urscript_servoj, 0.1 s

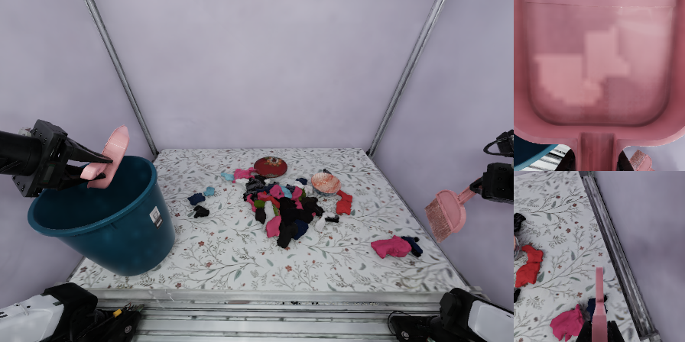R joints -28 49 65 -64 -8 -7, 214 -480 275, 66 -18 -73, -28 -96 -2, 8. L joints -21 54 88 -79 6 -77, 180 311 360, 62 -35 -70, 54 -46 71, 25. Camera -92 8 579, 77 2 -64, 2 -100 -1
servoj([-0.4830, 0.8622, 1.1278, -1.1132, -0.1421, -0.1297]) # right
rq_move(235) # right
servoj([-0.3644, 0.9376, 1.5304, -1.3850, 0.1119, -1.3362]) # left
rq_move(187) # left

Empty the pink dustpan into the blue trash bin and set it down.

rq_move(255) # right
servoj([-0.4082, 0.9280, 1.4855, -1.3380, 0.0677, -1.0885]) # left
rq_move(255) # left
